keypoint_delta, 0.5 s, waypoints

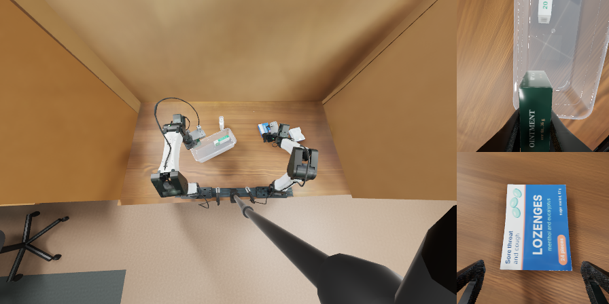R 307 871 436, -17 78 60, 97 1 26, 91. L -213 748 311, 15 98 15, 52 5 -85, 22. Camera 922, 0 95 32, 100 0 0

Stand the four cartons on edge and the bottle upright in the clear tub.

R498496518496495506505494508 L515548499492501499506503483
